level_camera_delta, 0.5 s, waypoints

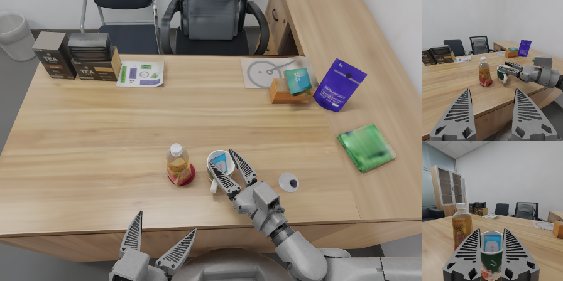R 69 662 328, -54 11 83, 84 -1 55, 65. L -69 604 130, 25 53 81, 96 0 -29, 120. Camera 773, 5 86 51, 100 -6 0

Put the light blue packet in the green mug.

R506487493500500500502 L500500500500500500501
